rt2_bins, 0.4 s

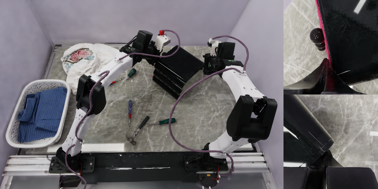R 435 -344 155, 71 3 -71, 6 -100 3, 0. L 497 -105 165, 45 -72 -53, -85 -52 -1, 0. Camera -124 9 860, 50 -3 -86, -2 -100 2

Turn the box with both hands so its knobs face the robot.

0 164 150 129 127 142 145 255 106 141 127 143 138 135 255
